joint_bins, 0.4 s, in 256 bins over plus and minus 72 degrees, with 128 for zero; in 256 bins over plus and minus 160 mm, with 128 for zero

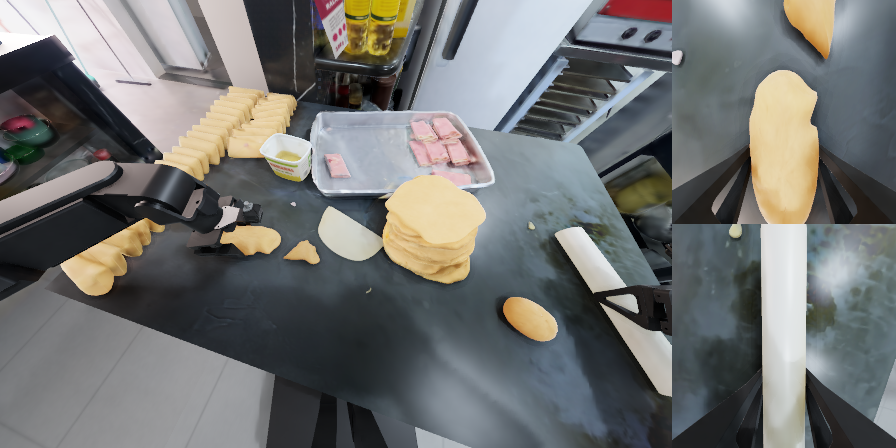R joints 58 45 -53 -118 -64 10 67, 273 -499 22, 38 0 -92, 0 -100 0, 42. L joints 37 -62 -53 115 64 -45 -73, 398 230 14, 0 -26 -96, -100 1 0, 67. Torso joints 40. Base. Camera 218 25 395, 50 0 -87, 0 -100 0

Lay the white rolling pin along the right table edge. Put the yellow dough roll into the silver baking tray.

128 128 126 127 127 128 130 70 129 127 128 128 130 129 126 168 128 128 128 128
